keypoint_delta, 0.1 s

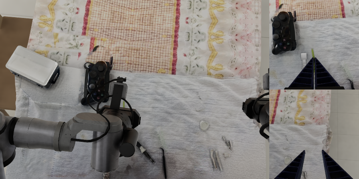R 366 959 252, 0 84 54, 100 0 -1, 43. L -35 1001 235, 12 85 52, 99 -5 -15, 5. Camera 1104, 0 96 29, 100 0 0

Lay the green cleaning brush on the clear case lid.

R500500500495500500504500500 L492500504494500501503500498
